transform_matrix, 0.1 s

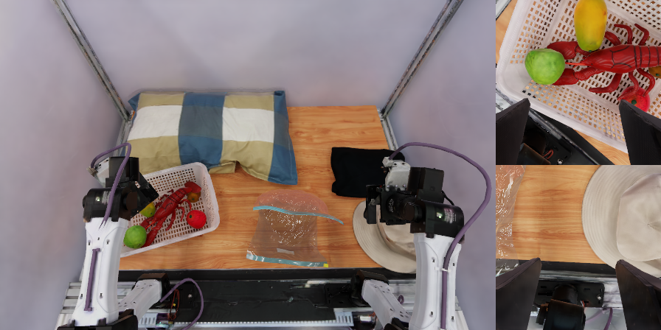R 189 -331 237, 52 2 -85, 5 -100 0, 74. L 213 358 236, 41 40 -82, 69 -72 0, 84. Camera -87 32 985, 50 0 -87, -1 -100 -1
right matrix: 0.854 0.049 0.518 0.189 0.042 -0.999 0.025 -0.331 0.519 0.001 -0.855 0.237; gripper: 0.074
left matrix: 0.594 0.694 0.407 0.213 0.569 -0.720 0.397 0.358 0.569 -0.004 -0.823 0.236; gripper: 0.084

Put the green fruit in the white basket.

right matrix: 0.854 0.049 0.519 0.188 0.042 -0.999 0.025 -0.331 0.519 0.001 -0.855 0.237; gripper: 0.075
left matrix: 0.610 0.673 0.418 0.217 0.552 -0.740 0.385 0.356 0.568 -0.004 -0.823 0.236; gripper: 0.085
